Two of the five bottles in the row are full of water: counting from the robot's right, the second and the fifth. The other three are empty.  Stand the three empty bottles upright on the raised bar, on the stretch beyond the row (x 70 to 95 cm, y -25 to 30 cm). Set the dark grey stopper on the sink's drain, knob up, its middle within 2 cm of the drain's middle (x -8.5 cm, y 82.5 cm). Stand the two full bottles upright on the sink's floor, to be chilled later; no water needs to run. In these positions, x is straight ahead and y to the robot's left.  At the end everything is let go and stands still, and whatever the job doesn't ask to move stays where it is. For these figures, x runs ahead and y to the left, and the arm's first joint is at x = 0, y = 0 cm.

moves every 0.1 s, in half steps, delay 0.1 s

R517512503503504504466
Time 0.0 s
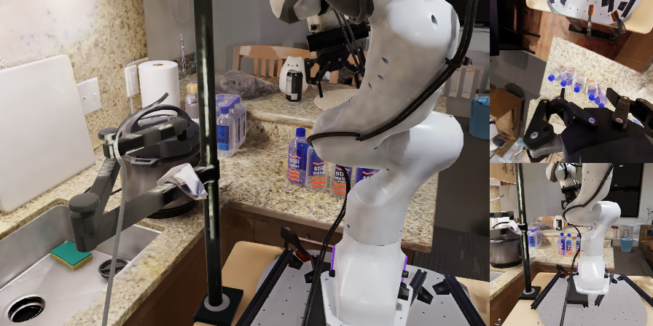C526 R563583527528596503404528503088e552500406

R534526508505506505466
R555542512510512510468
R572552517512514512478
R568548514512514512488
R570550515512512512500
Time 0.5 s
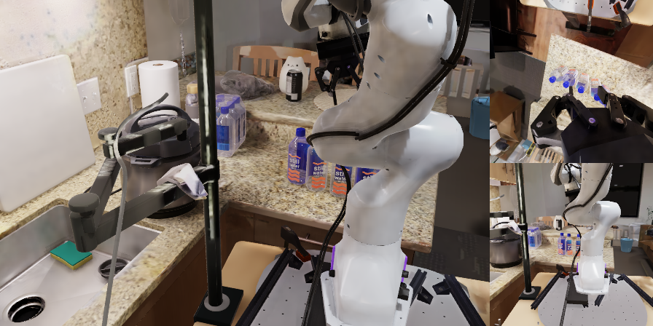C526 R572590528524597506403523511054e553499407

R570550517514512512500
R572552517514512512500
R576554516516512511500
R579556518516512511500
R576554516516512511500
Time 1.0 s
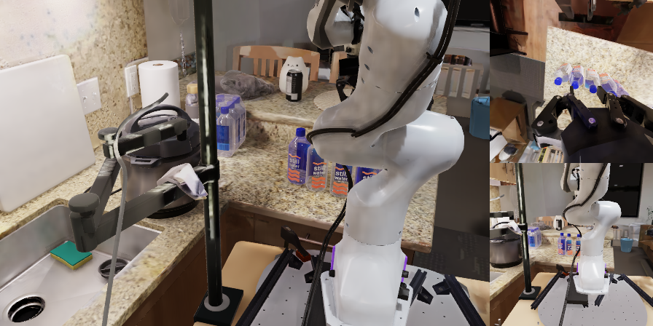C526 R583598531519598512403516520055e554498410

R577556518516512511500
R575556519516512511500
R570554517514512512500
R552540515512508510500
R545534514510506508500
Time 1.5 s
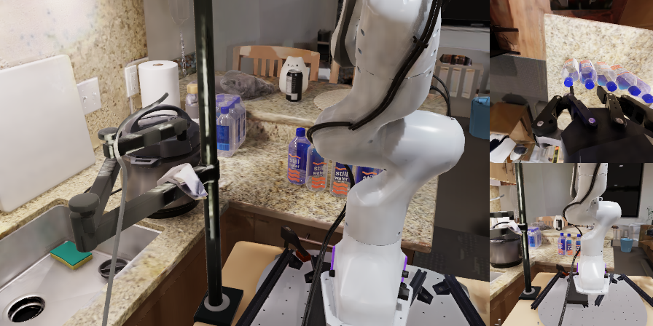C526 R598609533514597520405507530055e557495418

R539526513509506506500
R539524511509506506500
R536522510509504504500
R532520508509504504500
R528516507507502503500
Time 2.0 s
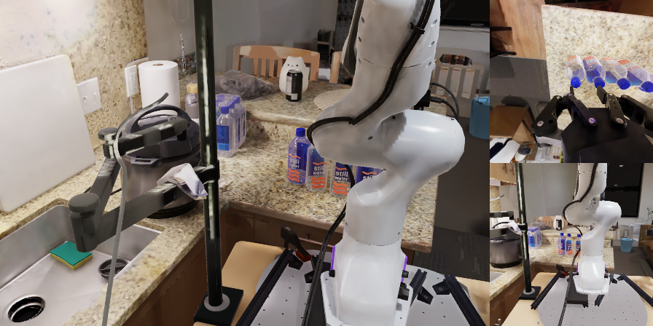C526 R604614535512596524406503534055e560494424

R523514506507502503500
R521512506507502503500
R521512506507502503500
R519510505505502503500
R515508503
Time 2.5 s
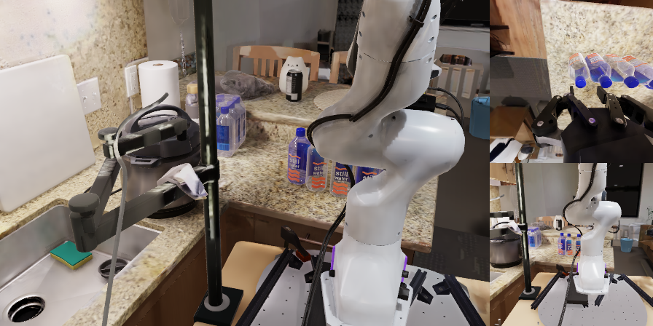C526 R607616536511596526406501535055e562493427

R509504504
R507500505
R505498507
R505498507
R505498507
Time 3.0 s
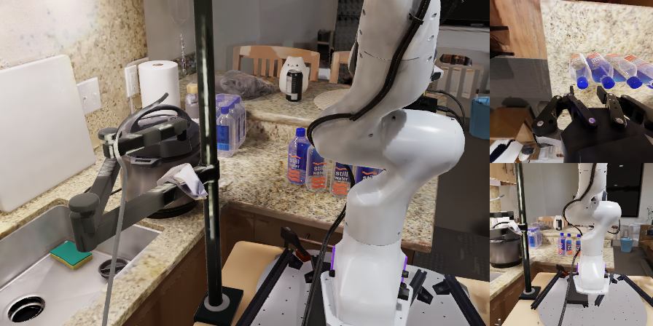C526 R608617536511596526407501536055e563493428

R505498505
R503498504
hold
hold
hold
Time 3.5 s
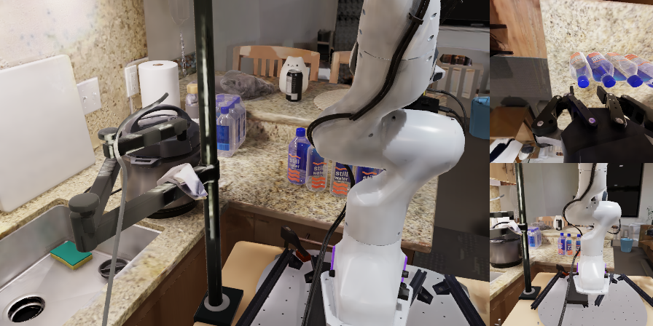C526 R608617536510596527407500535055e563493429

R499522504e508498521
R499566504e524498563
R500588500e531498582
R499576496e527500570
R499550494
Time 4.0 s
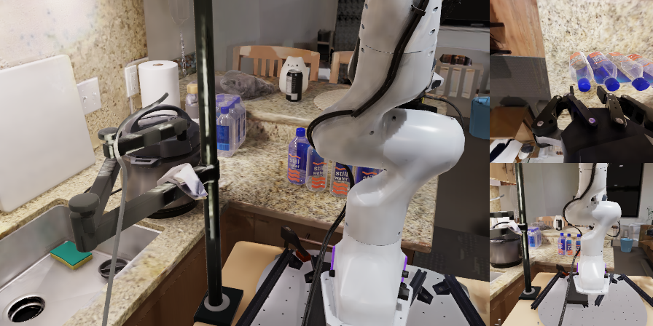C526 R608625537510596527407500536055e565493434

R499520496
R498504498
R498496500
R496496501
R496496499
R498496498
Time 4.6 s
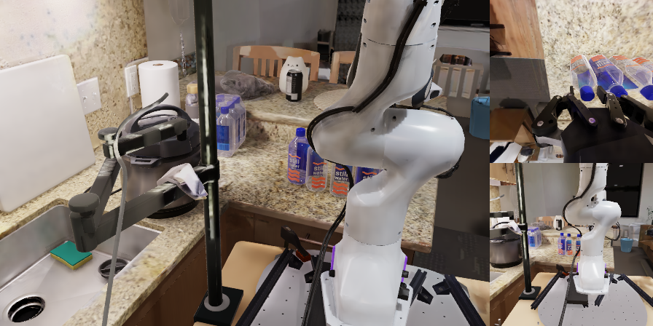C526 R609628536510596527406500535055e567493439

R498496498
R498496498
R498496498
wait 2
R499500496
R497502496
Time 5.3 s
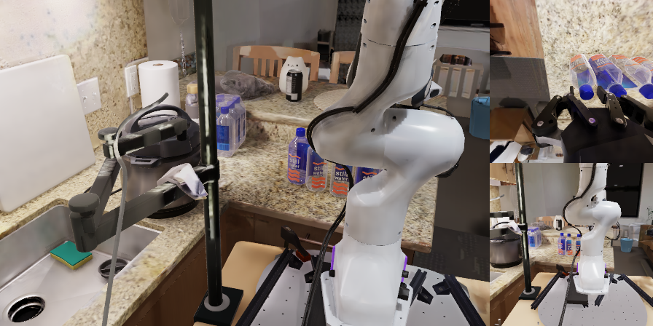C526 R609628537510596527406500535055e567493439

R497502494
R497502494
R499502496500500500460
R500502498500500500460
R500500500500500500460
R500500500500500500460
R500500500500500500467
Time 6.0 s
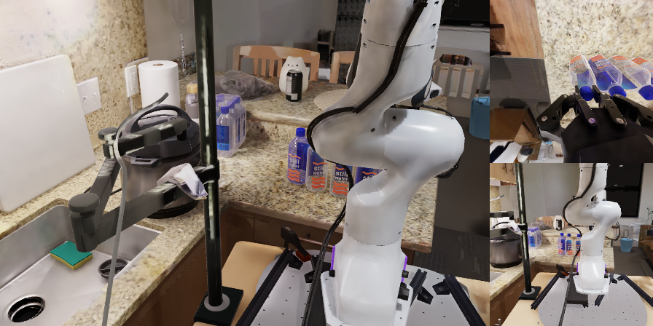C526 R608628536510596527406500535029e567493438

R500500500500500500472
R500480500500500500472
R500458500500500500472
R500426500
R502398498
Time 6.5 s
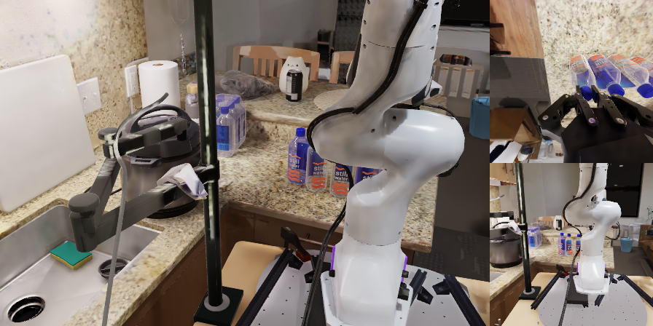C526 R608626536510596528406499535029e566493436

R506372499
R507358497
R507366497
R507378497497502494490
R517392517495504495490
